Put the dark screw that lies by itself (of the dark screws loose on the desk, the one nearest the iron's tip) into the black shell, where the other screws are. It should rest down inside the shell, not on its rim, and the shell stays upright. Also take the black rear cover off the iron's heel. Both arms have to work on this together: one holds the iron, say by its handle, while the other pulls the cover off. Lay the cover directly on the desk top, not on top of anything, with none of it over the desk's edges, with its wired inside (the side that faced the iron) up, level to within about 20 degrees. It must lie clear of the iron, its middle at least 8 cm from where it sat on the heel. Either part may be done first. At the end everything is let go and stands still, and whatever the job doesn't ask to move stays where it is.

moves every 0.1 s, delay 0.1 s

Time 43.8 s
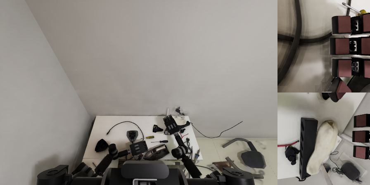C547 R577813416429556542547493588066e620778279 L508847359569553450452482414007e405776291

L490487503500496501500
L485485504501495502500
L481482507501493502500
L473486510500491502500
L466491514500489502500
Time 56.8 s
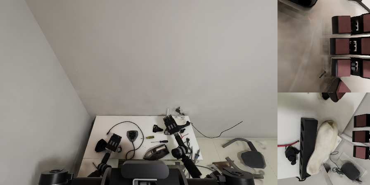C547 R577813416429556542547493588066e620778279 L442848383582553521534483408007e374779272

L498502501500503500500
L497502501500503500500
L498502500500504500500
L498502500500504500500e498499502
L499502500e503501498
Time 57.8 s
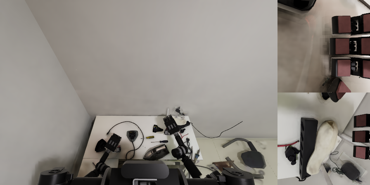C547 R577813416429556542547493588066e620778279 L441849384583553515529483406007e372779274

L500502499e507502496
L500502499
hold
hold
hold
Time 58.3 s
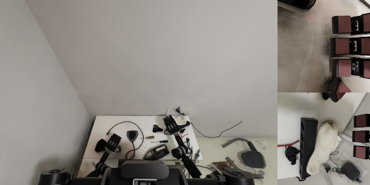C547 R577813416429556542547493588066e620778279 L441850383583553515528483406007e374779273

L499500499
L499500498
L499500497
L499499497
L498499498
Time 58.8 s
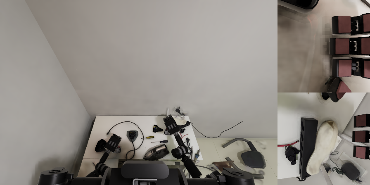C547 R577813416429556542547493588066e620778279 L441850382583553515528482406007e373779272

L498500498
L499500497e504501494
L499500497e505501494
L499501498
L499500498
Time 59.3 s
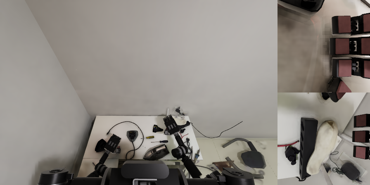C547 R577813416429556542547493588066e620778279 L440850381583553515528483406007e374779270

L499500498
L499500498
L499500498
L499500498
L499501499
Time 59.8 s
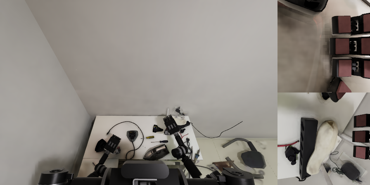C547 R577813416429556542547493588066e620778279 L440850380583553515528482406007e373779269

hold
hold
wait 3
L501501499
L502501499
L502500499
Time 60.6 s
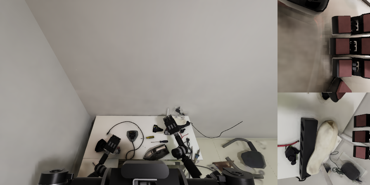C547 R577813416429556542547493588066e620778279 L440850380583553515528483406006e373779269

L502500499
L502498499
L501496499
L500492500
L500489500
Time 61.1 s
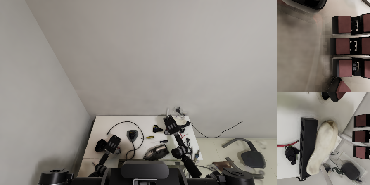C547 R577813416429556542547493588066e620778279 L441848380583553515528483406007e374779266

L496485500500498501500
L493481500500497501500
L485480501499494501500
L476481502499492502500
L467486502498489503500
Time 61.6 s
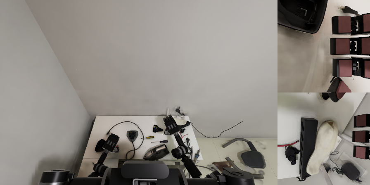C547 R577813416429556542547493588066e620778279 L434839381580556521536483408007e377779259

L458491502498487504500
L455496502497486503500
L453500503497486504500
L457503502497487503500
L460506502497488503500
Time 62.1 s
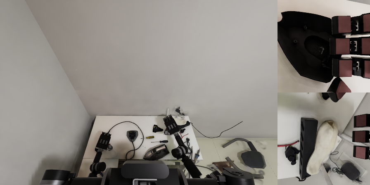C547 R577813416429556542547493588066e620778279 L410837383568564537559483421007e389778250

L467508502498490502500
L474508501498492502500
L482506501498495502500
L488505501
L493503501e494501502
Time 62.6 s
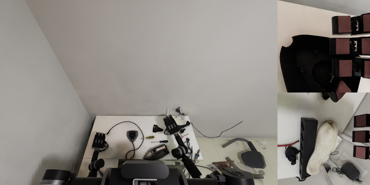C547 R577813416429556542547493588066e620778279 L398841384561567543569483430007e396778250

L498500501
hold
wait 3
L501496500
L501491500
L504485499500499499500
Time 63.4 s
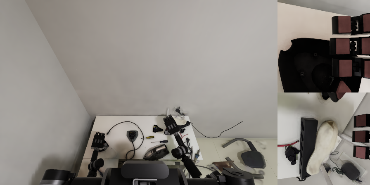C547 R577813416429556542547493588066e620778279 L398838384560567543569483430007e398778250

L507482499
L517485499502498496500
L526488499503497492500
L533493498503498490500
L536495497504497489500
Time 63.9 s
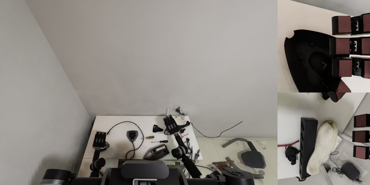C547 R577813416429556542547493588066e620778279 L410831384566557548569477432007e407776247

L538496497504497489500
L538497497503497489500
L538496497503497490500
L537496497504497490500
L537497498504497489500e501501500
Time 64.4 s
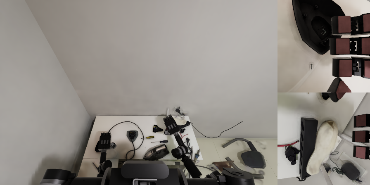C547 R577813416429556542547493588066e620778279 L428829382572541555568469434007e413775245

L536497498504497489500e501501502
L528499499504497488500
L520502500503497488500
L511504501502496489500
L505505502502496490500
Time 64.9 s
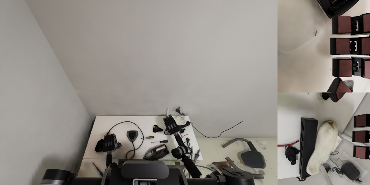C547 R577813416429556542547493588066e620778279 L441830381575519563564456437007e412776248

L502509502501497492500
L501513502501498493500
L501515501501499496500
L500516501
L500513500
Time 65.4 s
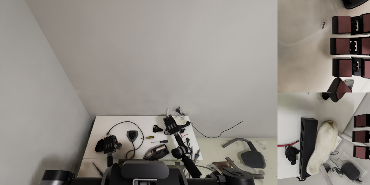C547 R577813416429556542547493588066e620778279 L442836382575512565562452438007e411777251

L500509500
L500504500
hold
hold
hold
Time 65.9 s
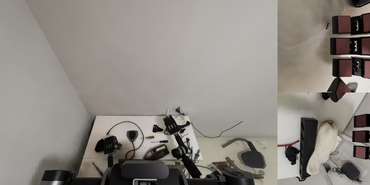C547 R577813416429556542547493588066e620778279 L442838382575512565562452438007e410778253

L500502500
L500503499
L500502499
L500502499
L500502499
L500502500
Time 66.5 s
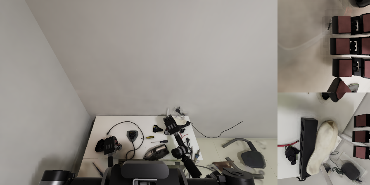C547 R577813416429556542547493588066e620778279 L442840381575512565562452438007e410778254

L500502500
L500502500
L500502500
L500502500
L500503500
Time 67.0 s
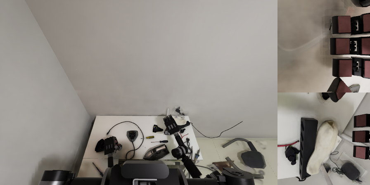C547 R577813416429556542547493588066e620778279 L442841381575512565562452438007e410778254

hold
hold
L500501500
hold
hold
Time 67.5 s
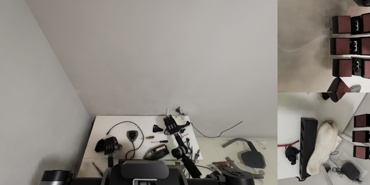C547 R577813416429556542547493588066e620778279 L442842381575512565562452438007e409778255

hold
hold
L500502500
L500502500
hold
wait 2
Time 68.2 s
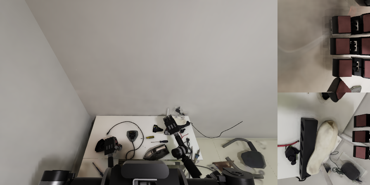C547 R577813416429556542547493588066e620778279 L442842381575512565562452438007e409778255

hold
L500501500
L500502500
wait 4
L500501500
L500502500
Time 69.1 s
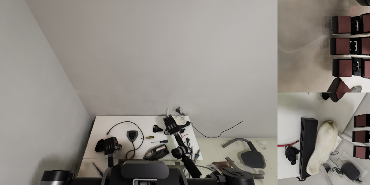C547 R577813416429556542547493588066e620778279 L442843381575512565562452438007e409778256

hold
hold
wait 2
L503500498500502499500
L507500496500505499500
L507501496500506500500
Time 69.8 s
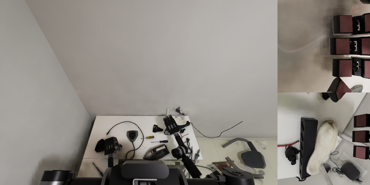C547 R577813416429556542547493588066e620778279 L443843381577511562559451436007e408778256

L505500497500505501500
L505500497500504501500
L505500496500504500500
L504500497500504500500
L503500497500503500500
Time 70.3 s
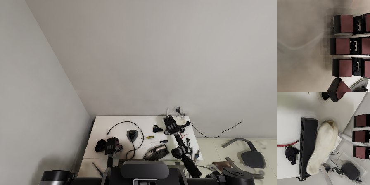C547 R577813416429556542547493588066e620778279 L446843379582512555553451431007e404779255

L504500498500503500500
L504501498
L502500498500502500500
L502500498
L502500498500502500500
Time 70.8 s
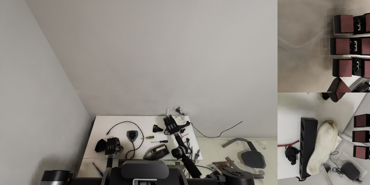C547 R577813416429556542547493588066e620778279 L447843378585512552551451429007e402779254

L502500499
L501500499500502500500
L502500498
L502500498500502500500
L502500499
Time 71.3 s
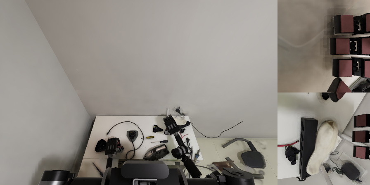C547 R577813416429556542547493588066e620778279 L448843377586512549548451427007e400779254

L502500499500502501500
L502500499
L501500499500502500500
L502500498
L502500498
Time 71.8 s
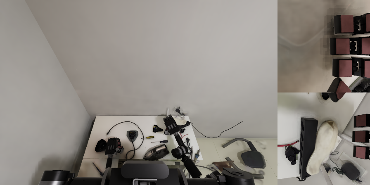C547 R577813416429556542547493588066e620778279 L449843376588512547546451426007e399780254

L502500499500501500500
hold
hold
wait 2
L505500496500505500500
L509500492500509500500
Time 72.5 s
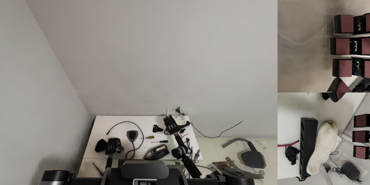C547 R577813416429556542547493588066e620778279 L451843375589512543543451424007e397780254

L505500494500506500500
L505500494500506500500
L509500492500509500500
L506501494500506501500
L505501494501506501500
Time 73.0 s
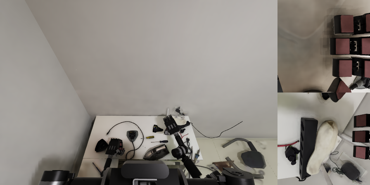C547 R577813416429556542547493588066e620778279 L455843371595512530532451419007e389780255

L508500491500509500500
L504500494500506501500
L504500494500506500500
L508500490500509500500
L504500494501506501500
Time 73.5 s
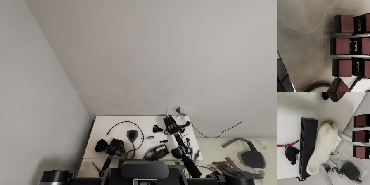C547 R577813416429556542547493588066e620778279 L458843366598512516520451415007e382780258

L504500494500506500500
L506500491500508500500
L504501493500506501500
L503501494500506500500
L504500493500506500500
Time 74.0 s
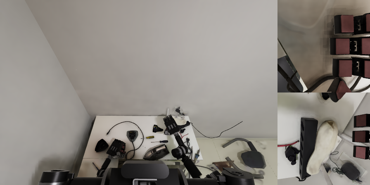C547 R577813416429556542547493588066e620778279 L461843363599511505510451413007e376780261

L503500493501506501500
L503500494500505500500
L502501496500504500500
L502500495500504500500
L502500495500504500500
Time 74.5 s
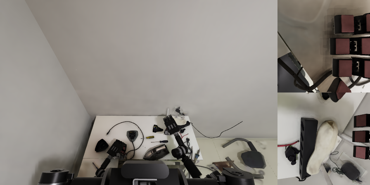C547 R577813416429556542547493588066e620778279 L462843359599511496502451413007e372779264

L501500496500504500500
L501500496500503501500
L501500497500502501500e503501497
L501498498e505501494
L500496500
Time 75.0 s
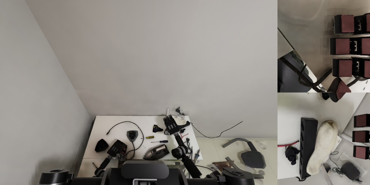C547 R577813416429556542547493588066e620778279 L463843358599512492499451413007e370778265

L500491500
L500489500
L499493500
hold
hold
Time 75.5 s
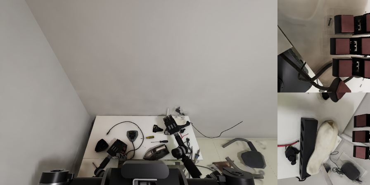C547 R577813416429556542547493588066e620778279 L463839358599512492499451413007e371778262

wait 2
L498501502501498501500
L497502504502496502500
L495503507502493504500
L493504510502491506500
L491505512502488507500
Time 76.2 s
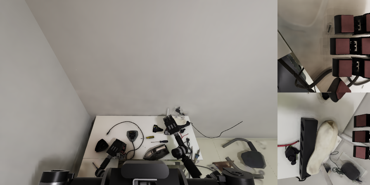C547 R577813416429556542547493588066e620778279 L460841362598521505514456411007e380779256

L489505515503486508500
L488506515503484509500
L487506516504483509500
L485505513503483509495
L484505510501483510495
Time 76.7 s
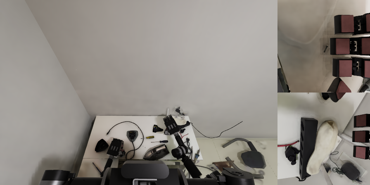C547 R577813416429556542547493588066e620778279 L451844371586538535548468418000e401778249

L483504506500483509500
L483503504500484509500
L485503504500486508500
L488502504500488507500
L490501503500490506500
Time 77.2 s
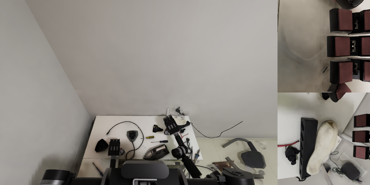C547 R577813416429556542547493588066e620778279 L442845374566550556572479434000e418775249

L492501503500492504500e509499508
L494504502500495503500e502501509
L496506502500496502500
L498504501500498501514
L501501501500500500508
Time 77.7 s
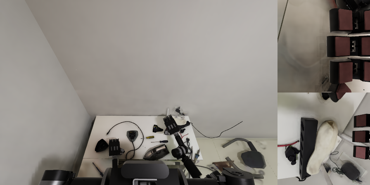C547 R577813416429556542547493588066e620778279 L440847374559553561578483440008e422774252

hold
hold
hold
hold
hold
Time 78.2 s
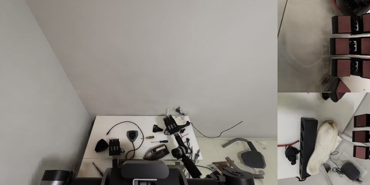C547 R577813416429556542547493588066e620778279 L440847374559553561578483440007e422774253

hold
L500501500
L500502501
L500502501
L500502501500501500500
L501502501
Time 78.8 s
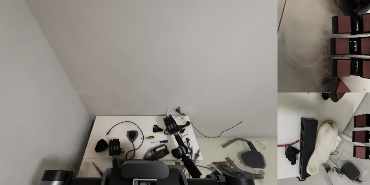C547 R577813416429556542547493588066e620778279 L440848375559553560578483439007e422774253

L500502500
L500503500e493503502
L500503500e492503502
hold
L500502500
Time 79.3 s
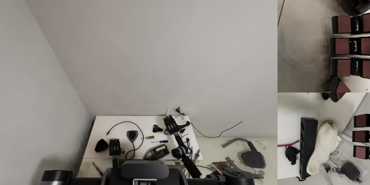C547 R577813416429556542547493588066e620778279 L440849375559553560577483439007e420775254

L500502500
hold
hold
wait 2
L500501500
L500501501
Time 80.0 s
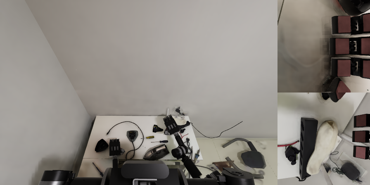C547 R577813416429556542547493588066e620778279 L440850375559553560577483439007e420775255

hold
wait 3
L498500499500498500500
L497499498500496500500
L498499499500496500500
L500500498
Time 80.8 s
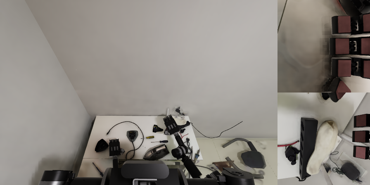C547 R577813416429556542547493588066e620778279 L439850374557553563580483442007e421775255

L501500497
L501500497
L501500498
L501500498e494502499
L501500498e493503499
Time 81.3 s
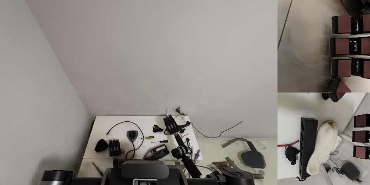C547 R577813416429556542547493588066e620778279 L440850373556553563580483443007e422775254

L500500499
L500500498
L501500497
hold
hold
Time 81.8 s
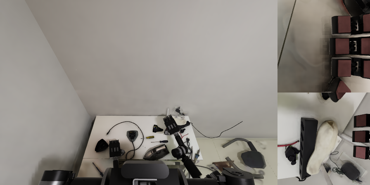C547 R577813416429556542547493588066e620778279 L440850372556553563580483443007e420775254

L500500498
L500500497
L501500498
L501500499
Le494502500
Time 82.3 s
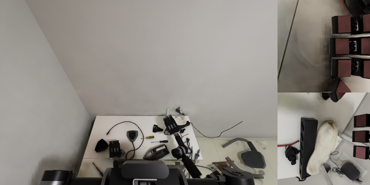C547 R577813416429556542547493588066e620778279 L440850371556553563580483443007e420775253

Le494502500
hold
hold
hold
hold
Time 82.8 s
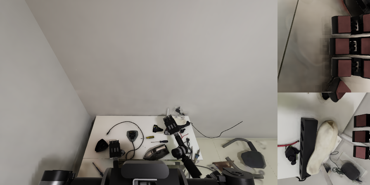C547 R577813416429556542547493588066e620778279 L440850371556553563580483443007e419775253

hold
hold
hold
hold
L500501500
L500501499
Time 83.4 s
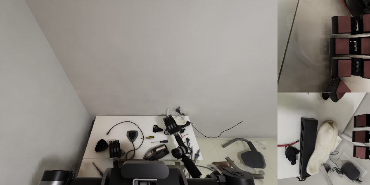C547 R577813416429556542547493588066e620778279 L440850371556553563580483443007e419776253

L500500498
hold
hold
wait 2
L501501500
L502501500
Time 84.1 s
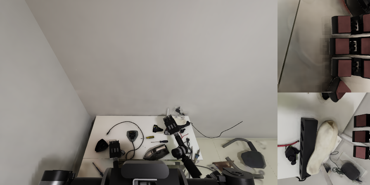C547 R577813416429556542547493588066e620778279 L440850371556553563580483443007e419776253

hold
L502500500
L503500501
L502500501
hold
